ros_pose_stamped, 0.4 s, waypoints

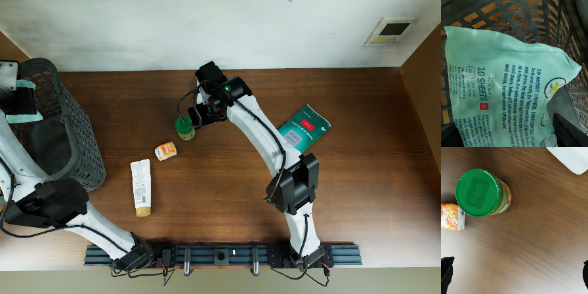R 423 45 179, 23 31 -92, 42 -89 -19, 90. L 401 551 317, 46 36 -81, 19 -93 -31, 62. Camera 49 -7 860, 37 1 -93, 0 -100 -2
right_pose: {position: {x: 0.4229, y: 0.0452, z: 0.1791}, orientation: {x: -0.960, y: -0.198, z: -0.147, w: 0.131}}
right_gripper: {position: 0.0902}
left_pose: {position: {x: 0.4007, y: 0.5509, z: 0.3174}, orientation: {x: -0.949, y: -0.050, z: -0.254, w: 0.179}}
left_gripper: {position: 0.0623}

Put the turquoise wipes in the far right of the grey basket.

right_pose: {position: {x: 0.4339, y: 0.1234, z: 0.1592}, orientation: {x: -0.910, y: -0.358, z: -0.196, w: 0.073}}
right_gripper: {position: 0.0909}
left_pose: {position: {x: 0.4195, y: 0.5749, z: 0.1563}, orientation: {x: -0.966, y: -0.175, z: -0.189, w: 0.019}}
left_gripper: {position: 0.0218}
